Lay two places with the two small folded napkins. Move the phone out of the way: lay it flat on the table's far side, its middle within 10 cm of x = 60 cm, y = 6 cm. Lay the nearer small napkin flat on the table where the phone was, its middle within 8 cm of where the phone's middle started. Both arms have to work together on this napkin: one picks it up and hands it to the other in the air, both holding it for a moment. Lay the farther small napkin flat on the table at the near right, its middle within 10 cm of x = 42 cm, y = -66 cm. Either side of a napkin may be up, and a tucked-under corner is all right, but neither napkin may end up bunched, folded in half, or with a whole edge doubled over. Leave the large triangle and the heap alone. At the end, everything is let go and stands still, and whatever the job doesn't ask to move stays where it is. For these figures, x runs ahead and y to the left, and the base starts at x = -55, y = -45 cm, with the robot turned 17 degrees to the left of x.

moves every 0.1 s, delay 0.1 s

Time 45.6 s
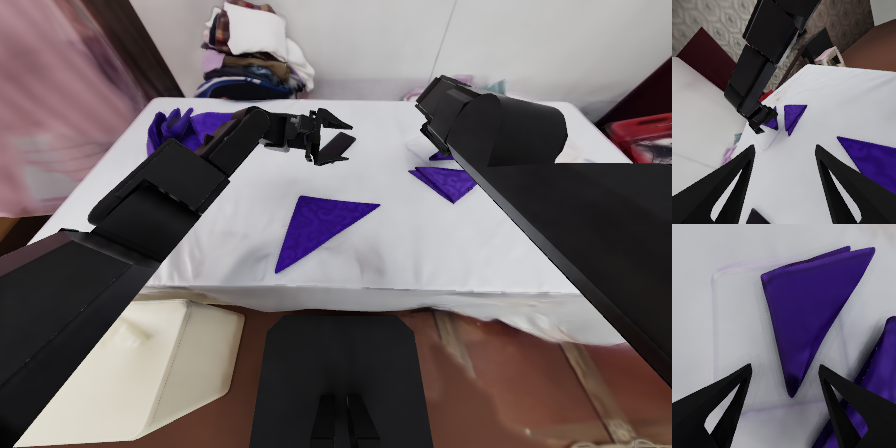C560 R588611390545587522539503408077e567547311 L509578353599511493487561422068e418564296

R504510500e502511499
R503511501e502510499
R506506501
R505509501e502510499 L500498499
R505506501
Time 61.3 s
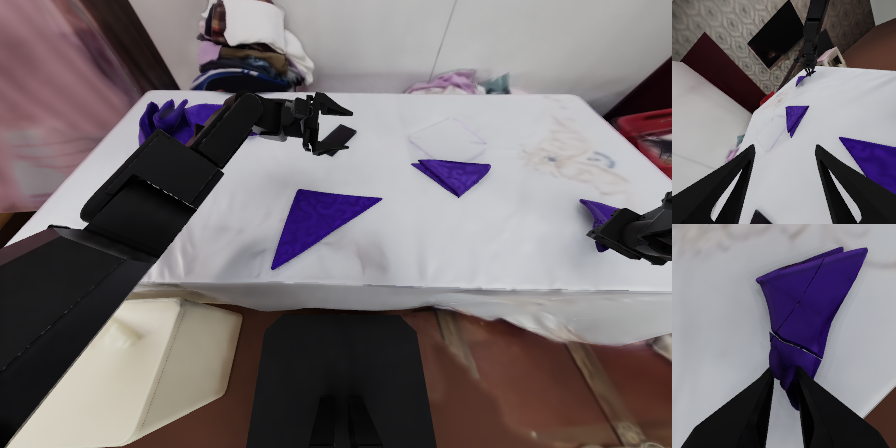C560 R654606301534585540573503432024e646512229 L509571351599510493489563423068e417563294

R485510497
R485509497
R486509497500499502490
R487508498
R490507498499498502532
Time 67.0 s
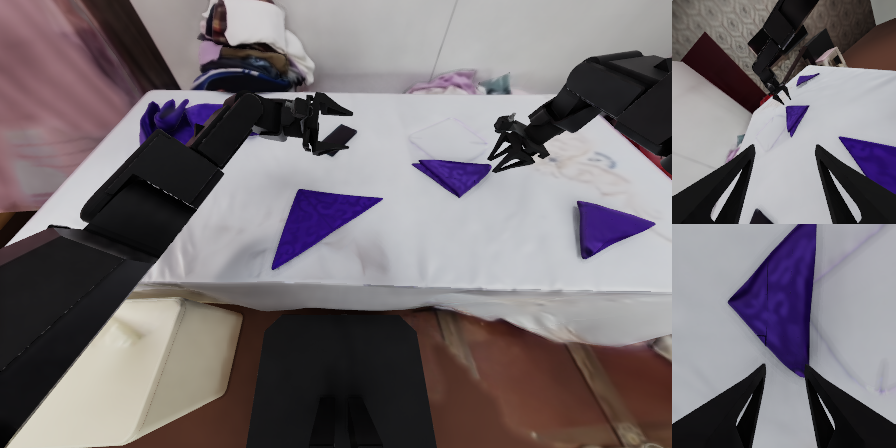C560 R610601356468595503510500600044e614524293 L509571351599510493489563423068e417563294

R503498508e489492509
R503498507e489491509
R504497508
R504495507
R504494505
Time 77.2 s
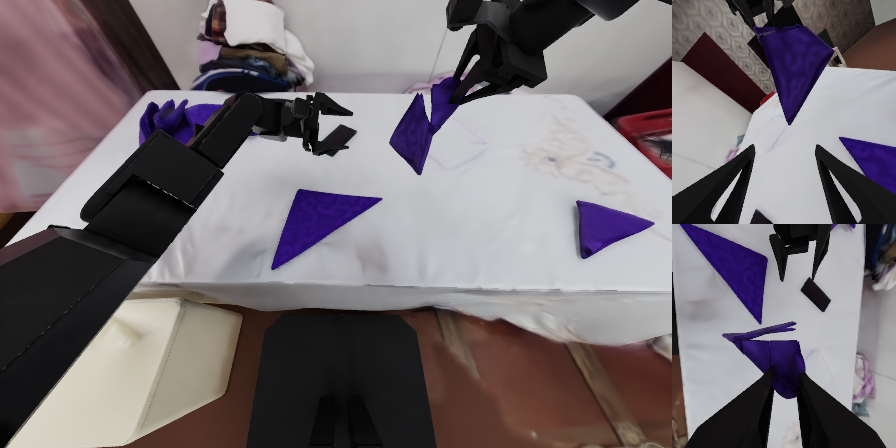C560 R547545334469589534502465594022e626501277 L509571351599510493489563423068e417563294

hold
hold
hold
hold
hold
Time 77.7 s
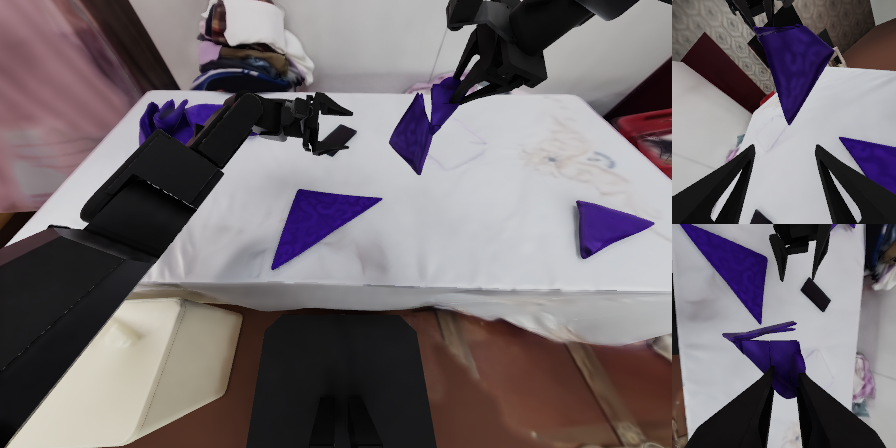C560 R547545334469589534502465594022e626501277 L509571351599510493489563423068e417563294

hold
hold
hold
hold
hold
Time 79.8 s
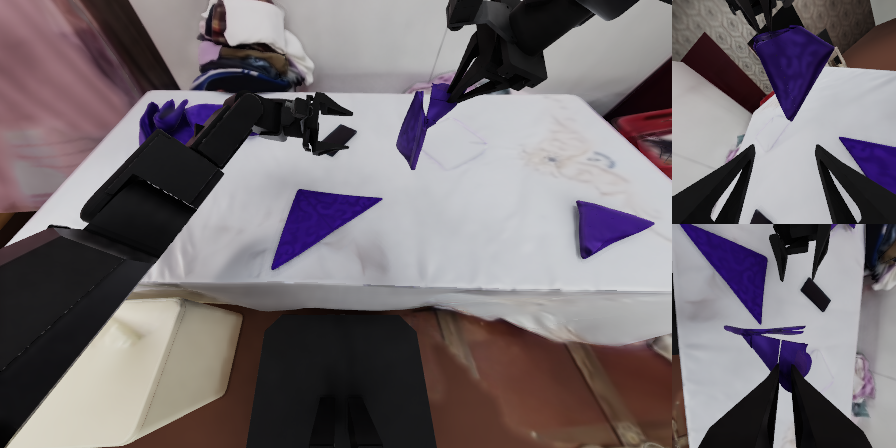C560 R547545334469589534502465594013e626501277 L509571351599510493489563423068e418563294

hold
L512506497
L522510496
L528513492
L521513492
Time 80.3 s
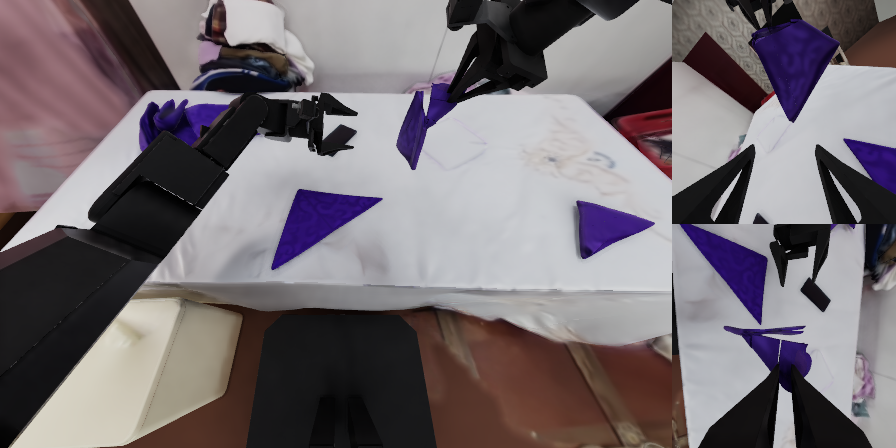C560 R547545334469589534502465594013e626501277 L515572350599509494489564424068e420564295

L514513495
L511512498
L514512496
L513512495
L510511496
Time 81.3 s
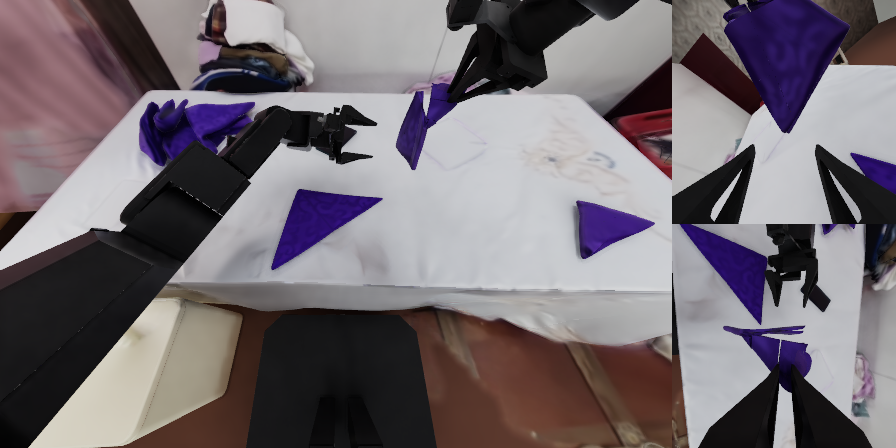C560 R547545334469589534502465594013e626501277 L524576349599509494489564424068e426568295

L503507497
L503506498
L503506497
L502505498
L501503499
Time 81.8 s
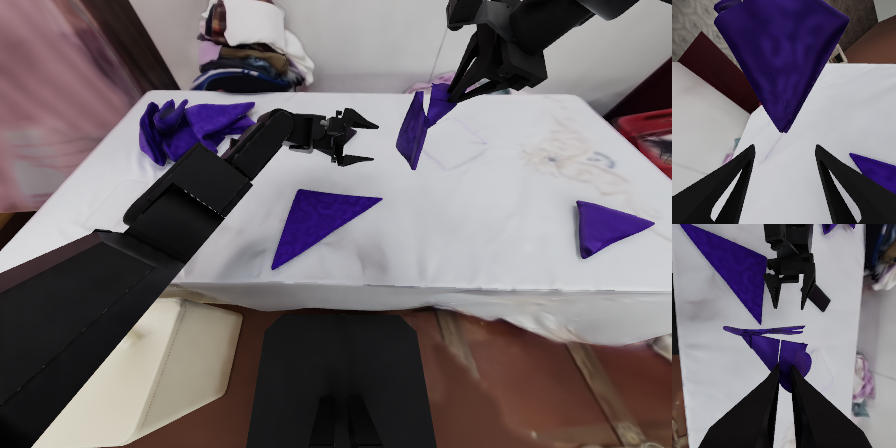C560 R547545334469589534502465594012e626501277 L524578348599510494489563424068e427568295

hold
hold
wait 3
L511505503497500499500
L521510505493499499500
L528512505491498500500
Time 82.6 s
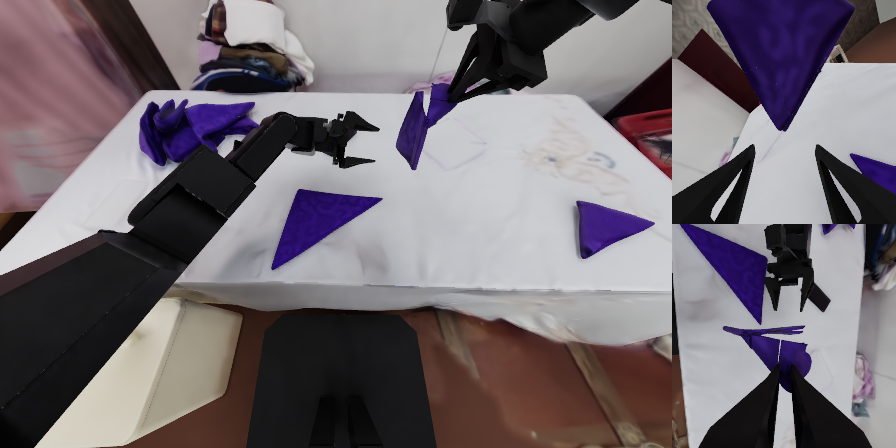C560 R547545334469589534502465594012e626501277 L528581349599510494490560421068e431569296

L526509506491498499500
L522506506494499499500
L520501505
L514497502
L511495502
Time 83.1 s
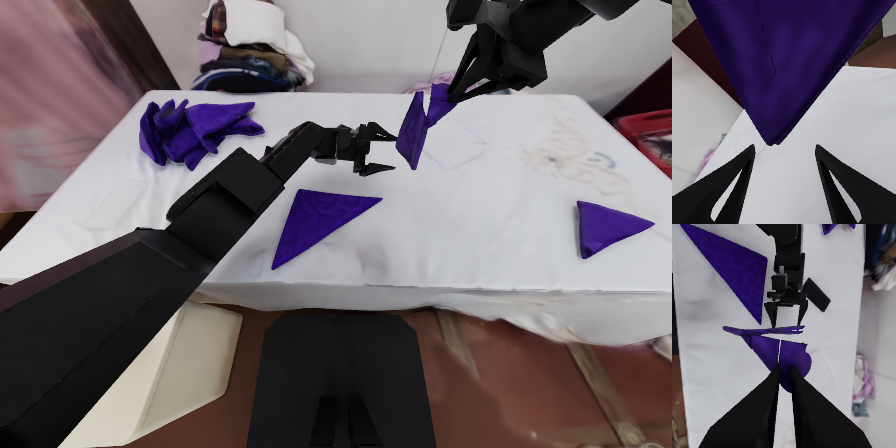C560 R547545334469589534502465594012e626501277 L540586349599508494491552415068e441571298

L510495503
L510495503
L506489500
L500486499
L497481498
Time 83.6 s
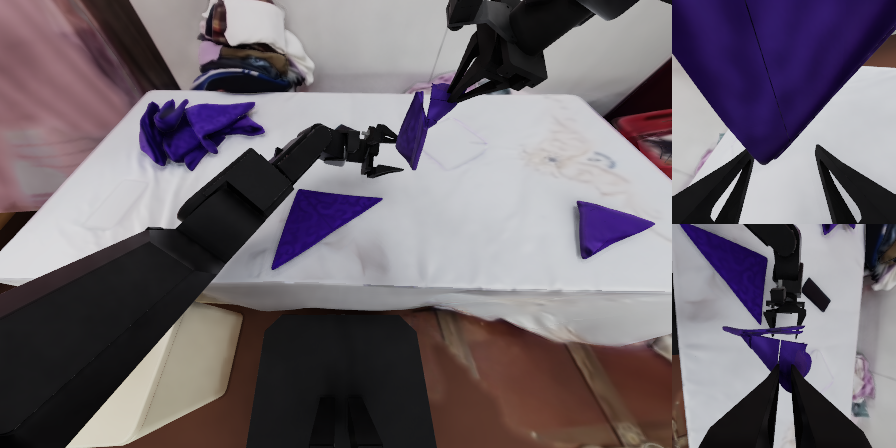C560 R547545334469589534502465594012e626501277 L544587349599510495490551415068e445571298

L497478497503500497500
L495482501503499497460
L494490502501499498460
L494494502500500499460
L494494502501500499468
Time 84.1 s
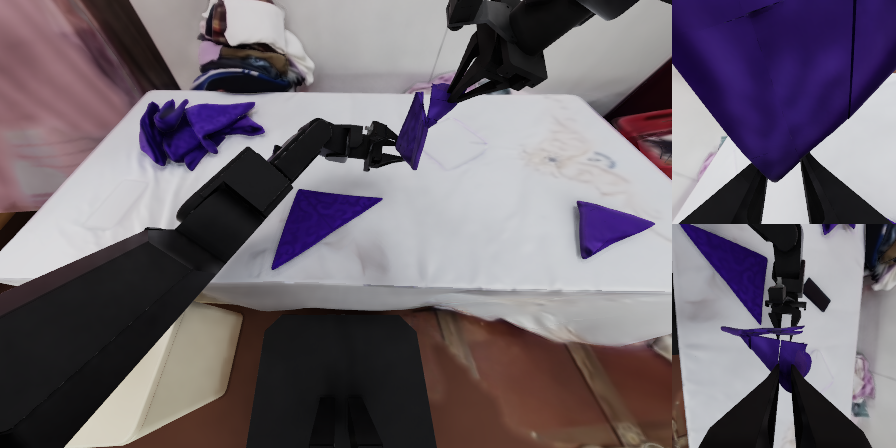C560 R547545334469589534502465594012e626501277 L545583348599509494490553416028e444571298

L494494503501499499474
L494494503501499500474
L495494502501499499474
L498495501
L500496499
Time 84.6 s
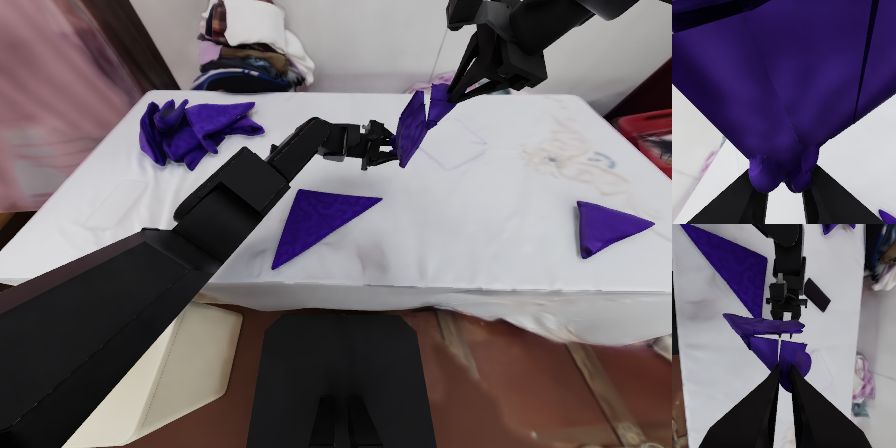C560 R547545334469589534502465594012e626501277 L543582348599509495491553416028e443571298

hold
hold
hold
hold
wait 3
R500503501500499503490 L488501501500498507490
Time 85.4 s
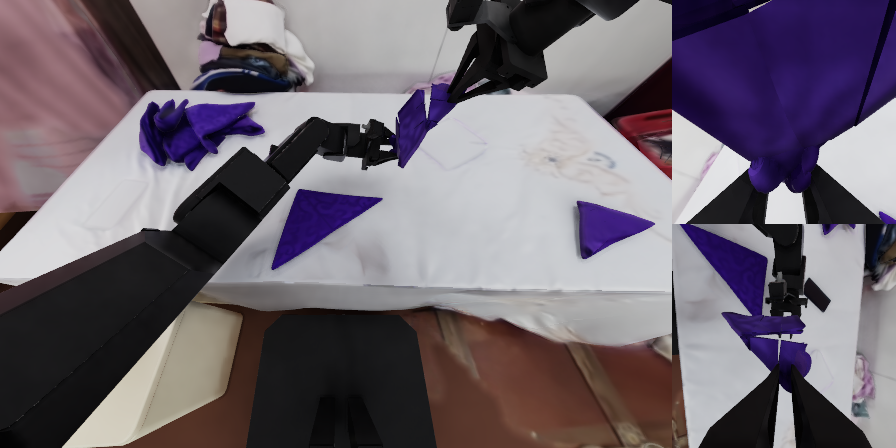C560 R547545334469589534502465594012e627502277 L543582348600508495491554416028e441571297

R501508501500497507490 L476503502501496514490
R503514501501497508490 L466498503503495515490
R507517502500500508490 L465496502503495515490
R505517501499499508490 L468490499504496515490
R504518501500498508490 L471485497504496515490
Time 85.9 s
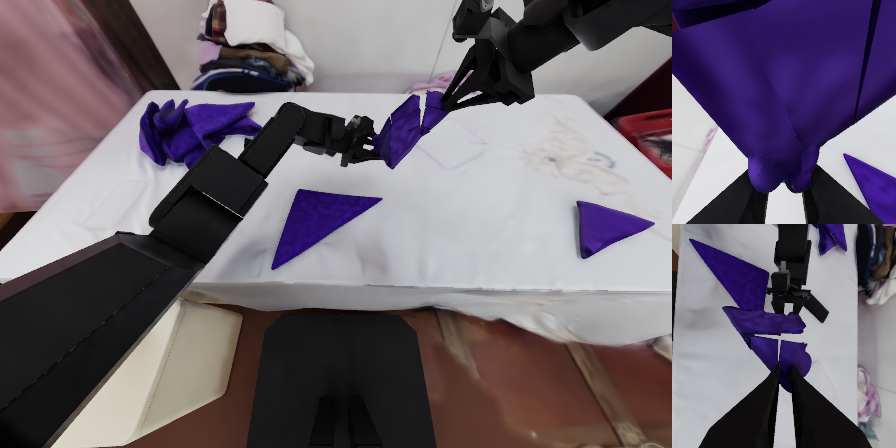C560 R545549334454583533501463593012e629506274 L528584349592538504483551415028e433571295

R505519502500499508490 L472482497504496514490
R506520501499499508490 L472481497504496514490
R505520502500499508490 L473481497504496514490
R505521502500499508490 L475478497504495514490e478477506
R505521501499499508490 L480476496504495516490e474465511
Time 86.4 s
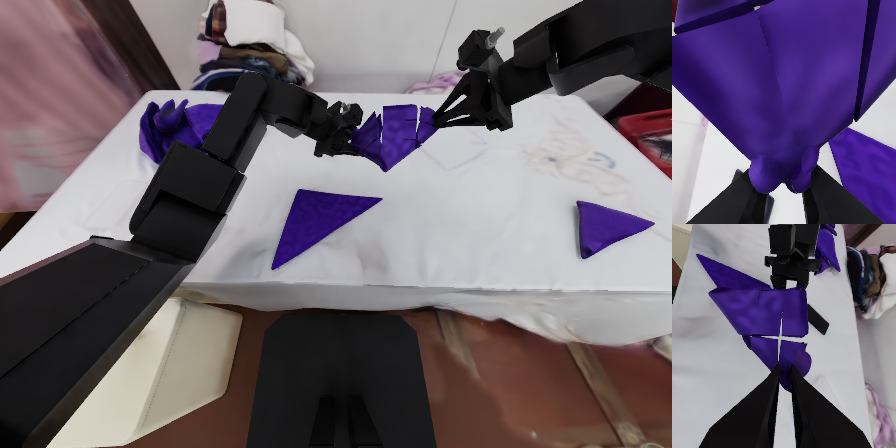C560 R545557335440573532502461592012e632513272 L514577345580559512479547414028e425568294

R505521501499499508490 L479478496506497521490
R506520502500499508490 L492472493505498517490
R506519501499499507490 L497477492505498517490
R505514500499500504490 L499483496505500511490
R504511501500500503490 L500485497504499509490
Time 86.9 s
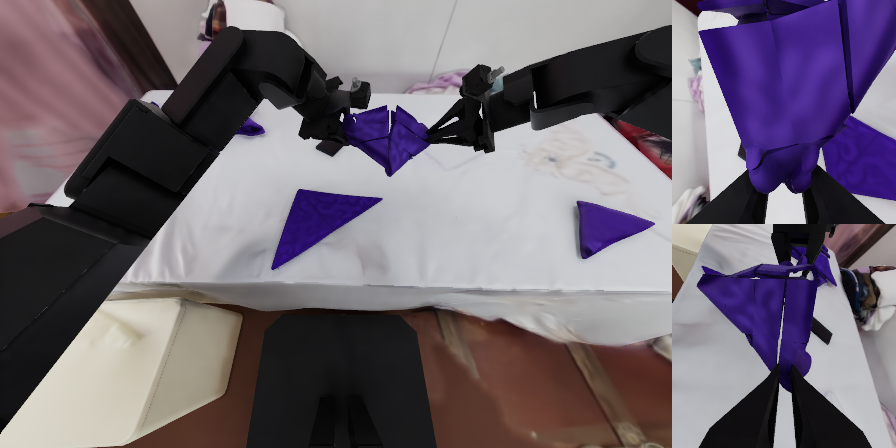C560 R545565335430564530503461592012e633519270 L508568342559578520471544415028e418553300

R504510501500500503490 L500488496502497511490
R505512500499500503490 L502484496504499510490
R505509501 L503485498503500507490e498466510
R506508501 L503490498502500507490e498464510
R505507501 L498490500504499510490
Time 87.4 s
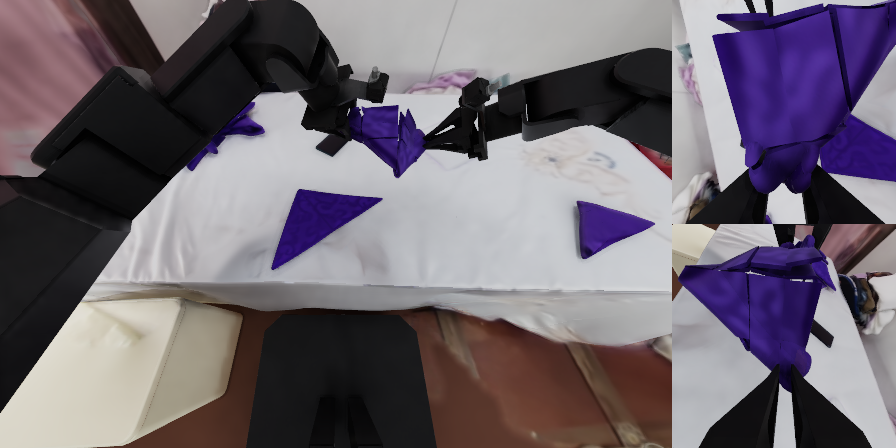C560 R545567335426561529504460592012e633522270 L508564340546586524469540414028e418541303

R505507501 L501489498503499509490
R504508500 L504490497502499508490e504464509
R504507500 L506490498503500506490e504460508
R503506500 L501491500504502505490
R503504501 L498496500
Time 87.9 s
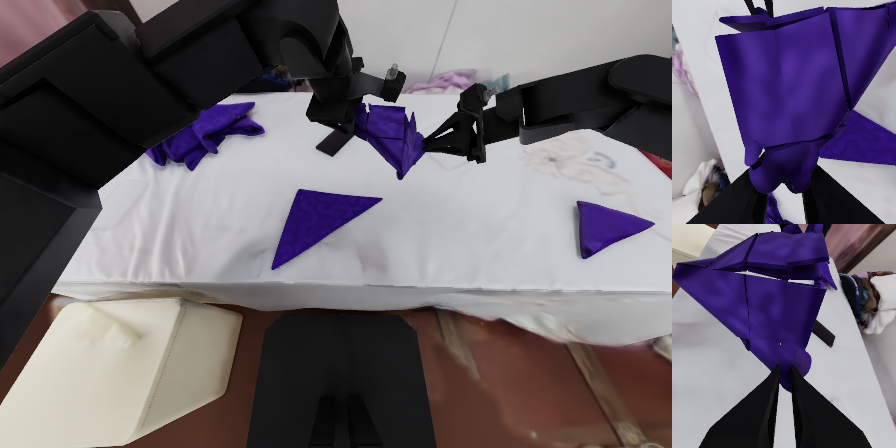C560 R545569335426561529504461592012e633522270 L509561339536589528467540414028e418529306

R504504500 L498499501
R504504500
R503504500
R503503500
R503501501 L501497501
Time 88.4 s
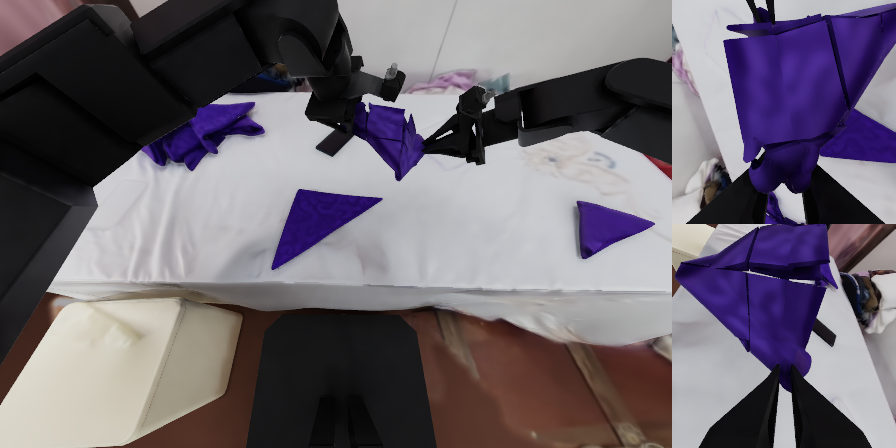C560 R545570335426561529504461592012e633523270 L508562339535590527467539414028e418528306

R502500501 L501497501
L501498501
L501499500
hold
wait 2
R500499500500500500534
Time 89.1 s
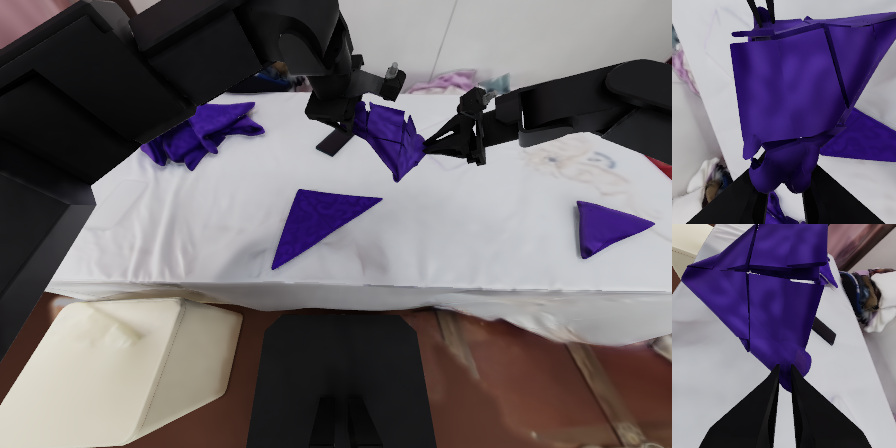C560 R546570335426561529504461592012e634523270 L508561339535589528467540414028e418528306

R500499500500500500534
R500499500500500500527
R500499500500500500508
hold
hold
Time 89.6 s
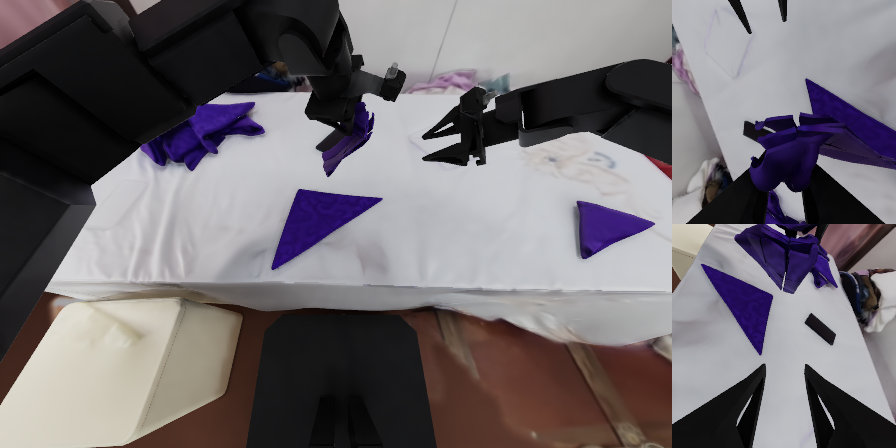C560 R546570335426561529504461592044e634523269 L508561339535590528467539414027e418528307

hold
R502498499500500500516
R504496498500500500516
R512489495500500500509 L485497497500499503490e488480496
R517482492 L470496494501498505490e477472490
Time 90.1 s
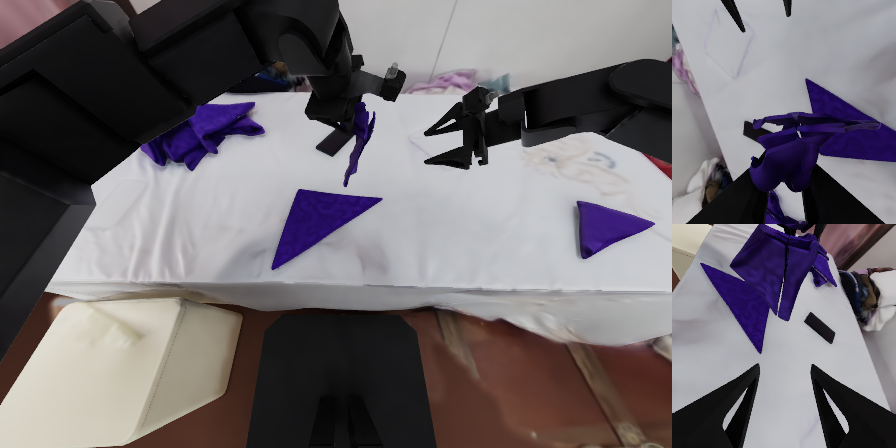C560 R548570334427562529504461592059e635522267 L508561338535590526466538414027e416526306

R516480495 L465494498502498506490
R515476497 L466497496501497505490
R516475493 L468500492500498506490
R521473495 L463497490501499506490e474475483
R515479498 L471496496502498504490e480473486
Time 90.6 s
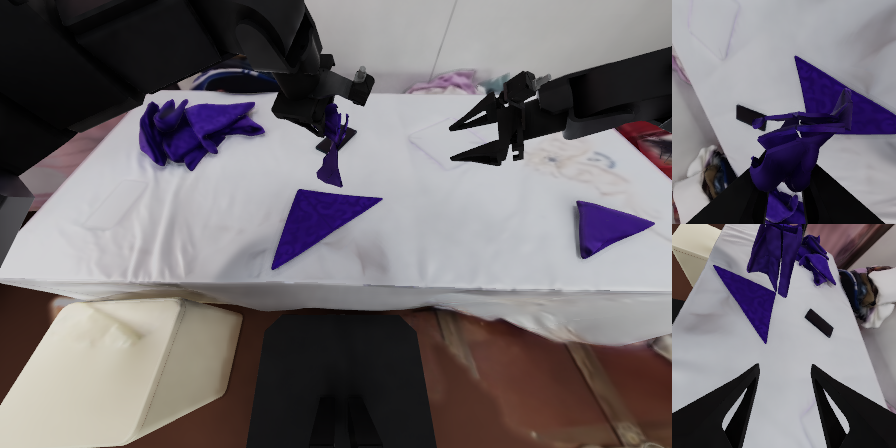C560 R559562330427562529504462592059e639518260 L491560335525592529465537414027e407517300

R514480499 L470496496502498506490
R518478497 L470500492500499506490
R525472500 L462500491500498506490
R517478502 L471498495501497504490e483481483
R512483502 L473499494501498504490e486478484
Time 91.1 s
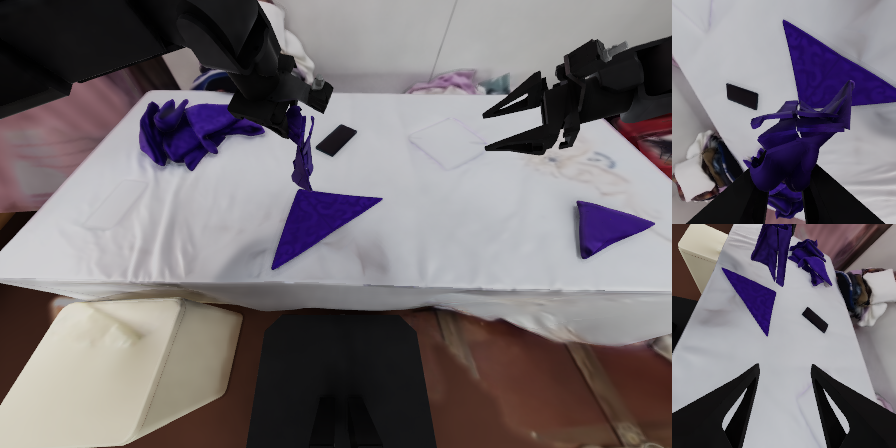C560 R568554329427562530505461592059e641514253 L476559333516593532466536413027e397509293

R510484499 L468499492501499508490
R515480501 L460501492501497508490
R511483501 L471502495501497505490
R504489502 L474501494501498505490e488486484
R498493500 L469500493501498507490e488482482
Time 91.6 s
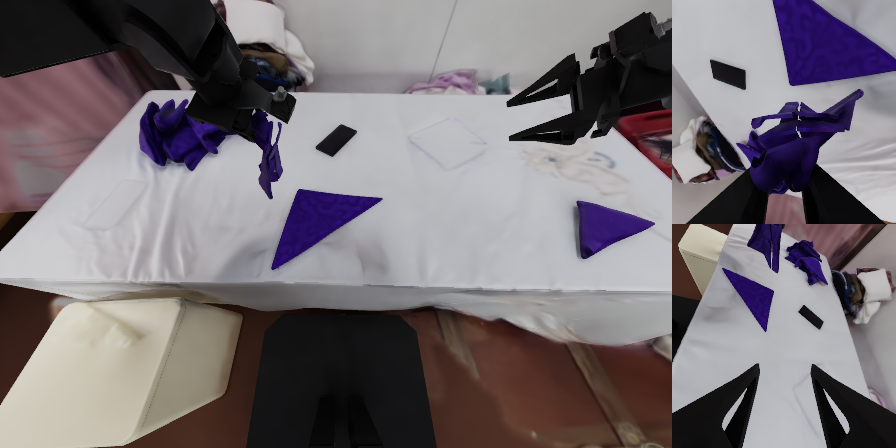C560 R573551329427562530505461592059e642513250 L462559330505594534464533413027e390503285

R497493500 L459499493502497508490
R497493500 L471501495501497505490
R497493500 L473503493500497505490
R498495500 L469501493501499507490e489488482
R498497500 L461500492502497507490e486487476
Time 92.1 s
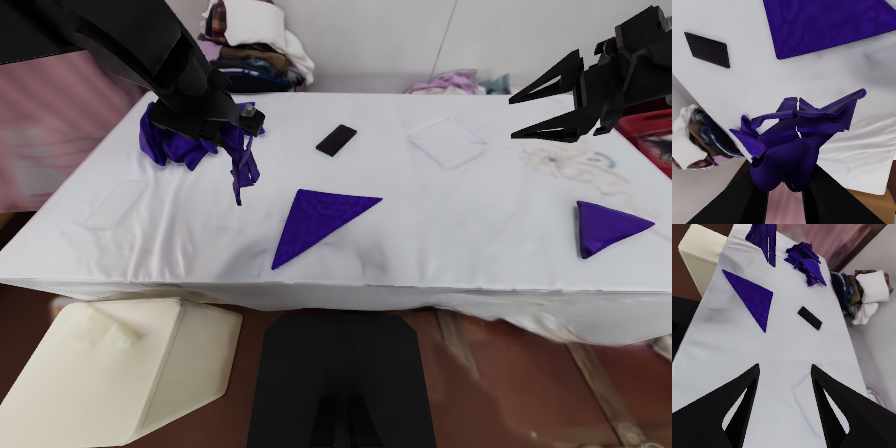C560 R573549329427561530505461592059e642512250 L447560328492593537462531413027e385499278

R498498500 L471499494501497505490
L474502493500498505490
L468502492501498507490
L461501491502496507490
L472501493501497504490e492492482
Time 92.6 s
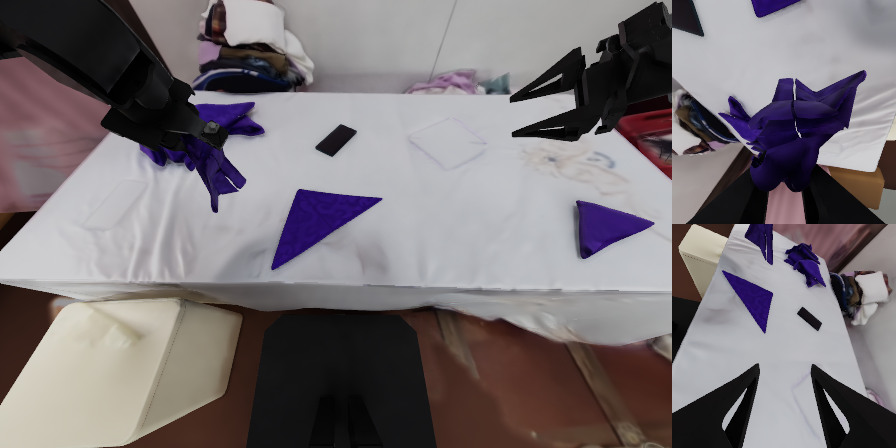C560 R573549329427561530505461592059e642512250 L430560325480590539462529412027e379497269

L475501494500498504490e494490485
L470499494501498507490
L468501493501496506490
L473503492500497504490
L485500496501499503490
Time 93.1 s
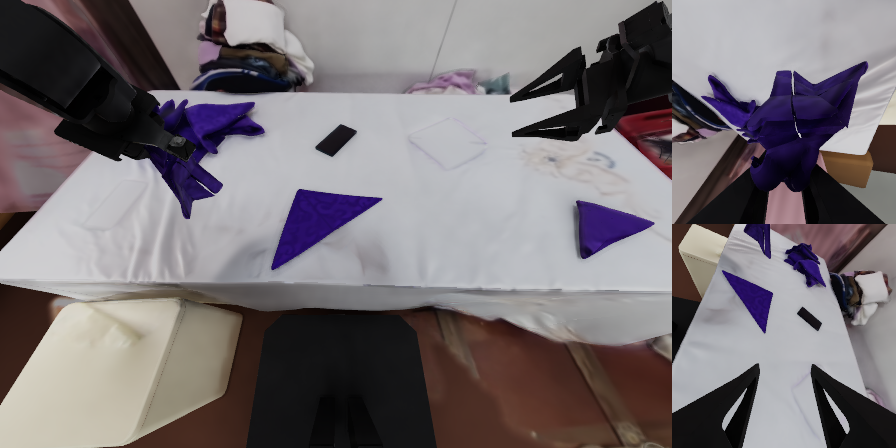C560 R573549329427561530505461592059e642512250 L417560322470587539462527411027e376495261

L488500496500498502490e498494492
L487500496500499502490e498494492
L485499497501499503490
L488501496
L490501496500498501490
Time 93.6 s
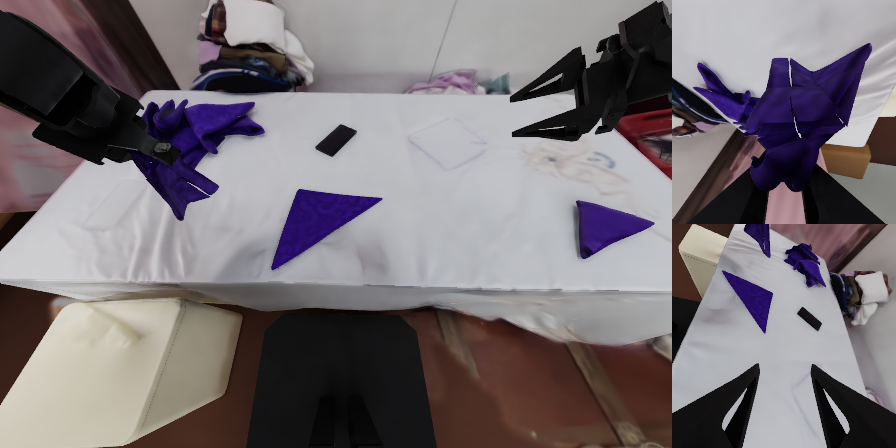C560 R573549329427561530505461592059e642512250 L412560321467586540462527411027e374495258

L491501497500498502490
L491500497
L491500498
L491500498501499501490
L494500499
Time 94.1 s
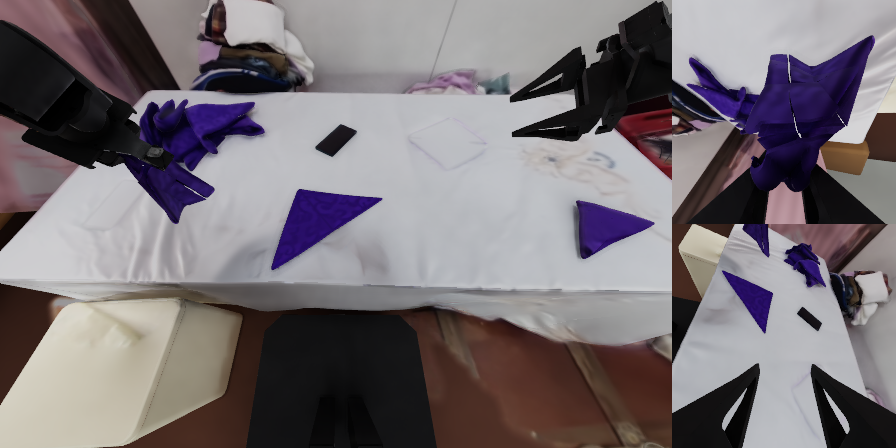C560 R573549329427561530505461592059e642512250 L408561320464585540463526411027e373496256

L497500499
hold
hold
hold
hold
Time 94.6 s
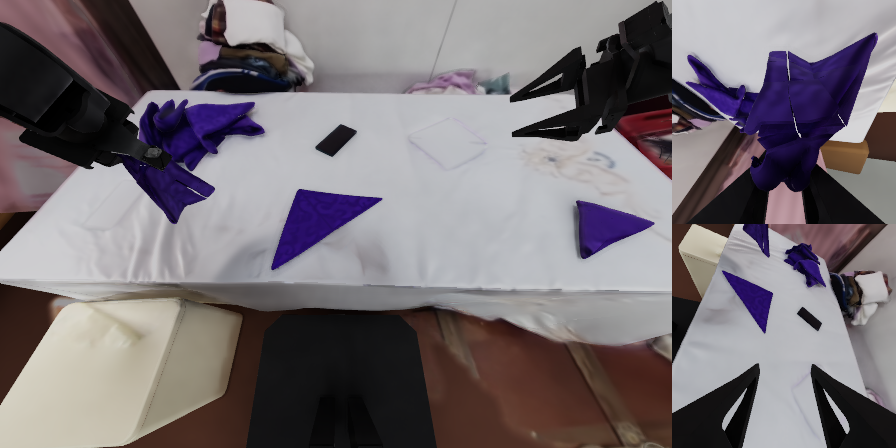C560 R573549329427561530505461592059e642512250 L408561320464584540463526411027e373496255

hold
hold
hold
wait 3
L488508497
L476517495
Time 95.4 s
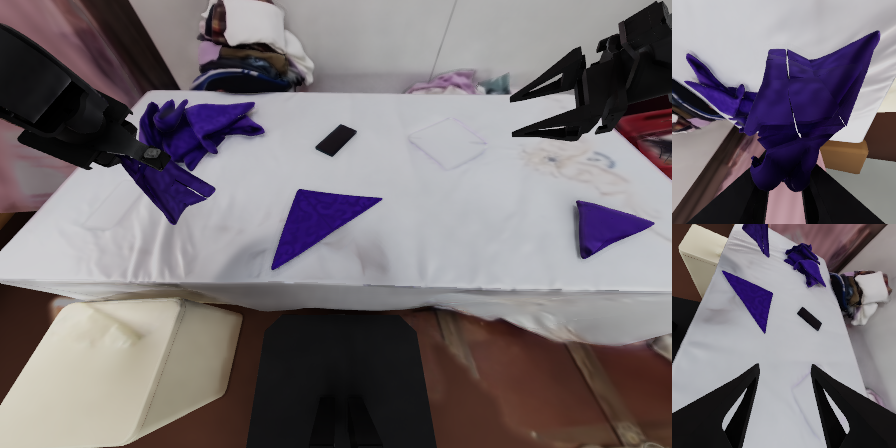C560 R573549329427561530505461592059e642512250 L406561321463583542461527412027e372497253

L480517492498497498490
L479516494498498499490
L474515499
L471517496499496499490
L468514498499496499490
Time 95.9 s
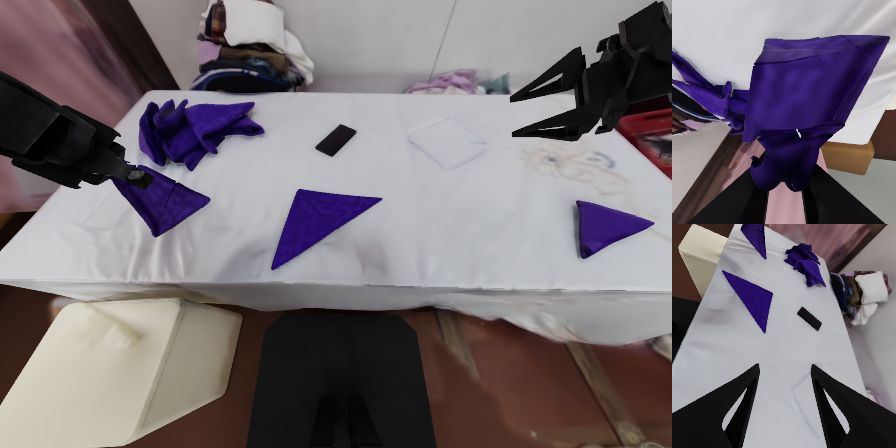C560 R573549329427561530505461592059e642512250 L394570318464584540462526411027e369502247

L466511503
L464509503498497499490
L462511501497496500490
L462509505498497500490
L463510503498497500490
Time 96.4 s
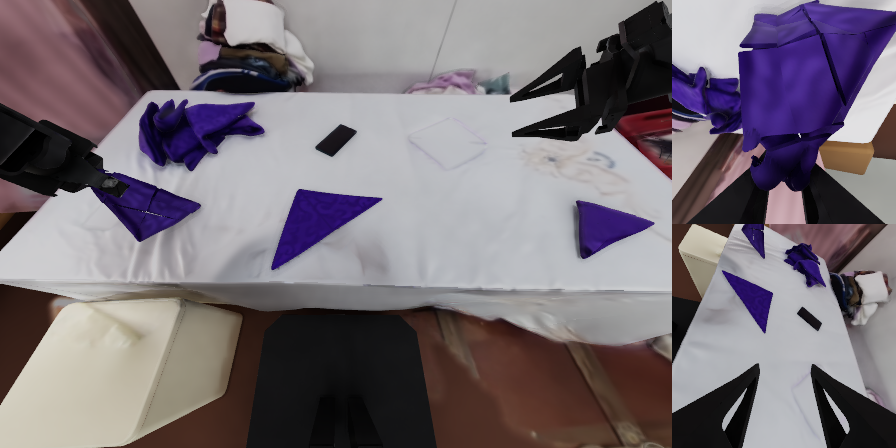C560 R573549329427561530505461592059e642512250 L378574320464585539460524412027e367504242

L463515501497496500490
L463520500495497500490
L464522498493497500490
L465523499493497501490
L466524501493497502490
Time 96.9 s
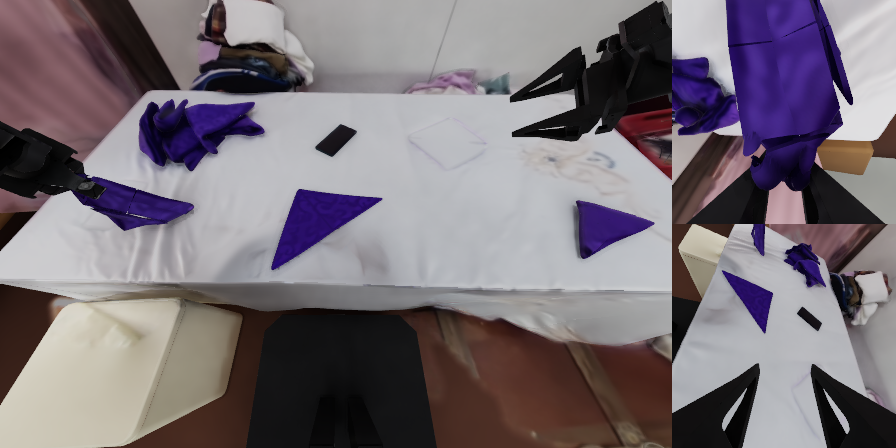C560 R573549329427561530505461592059e642512250 L362582321464587534462519410027e367505243

L469525503492498502490
L469524504492499502490
L467524503492498502490e505509522
L466523501493498502490e505512521
L469523503494497501490
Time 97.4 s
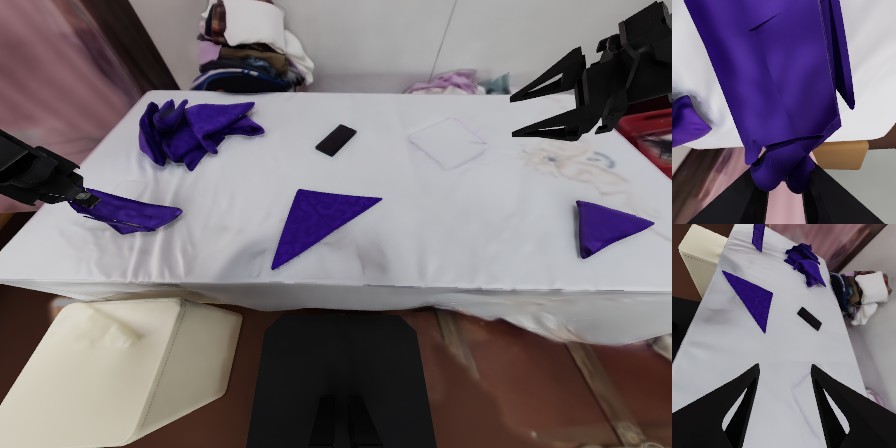C560 R573549329427561530505461592059e642512250 L348594322463590523461508408027e369507252

L467520505494498502490
L469523505493498502490
L477515499495498503490
L478510499496498503490e504512512
L481511501496499502490e504514512
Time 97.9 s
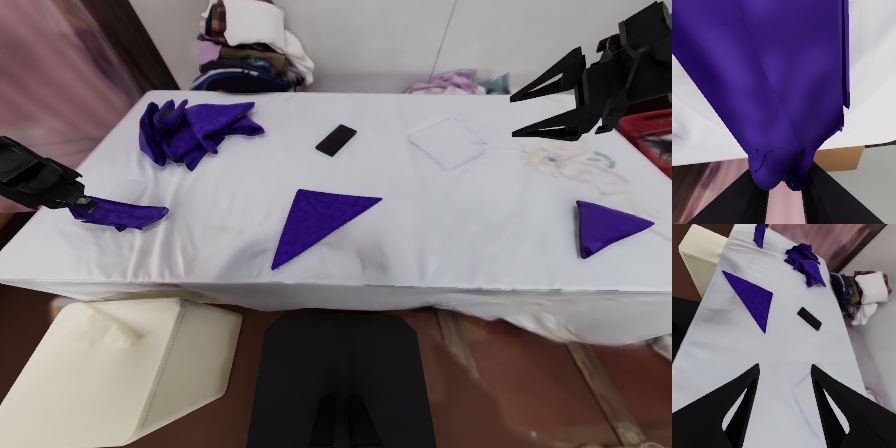C560 R573549329427561530505461592059e642512250 L336602324461591515461499408027e372511261

L483514503497498501490
L487509506
L490505505499499501490
L489505500497498501490
L490505502497499501490
